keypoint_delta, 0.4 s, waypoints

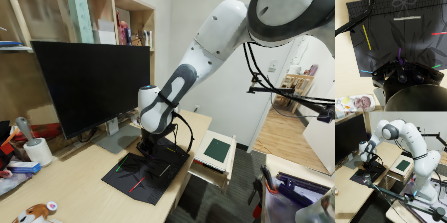R -66 500 517, 1 100 0, -65 1 -76, 13. Camera 526, 3 45 89, 100 -6 0

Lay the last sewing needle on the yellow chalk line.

R521470510504500506492500494
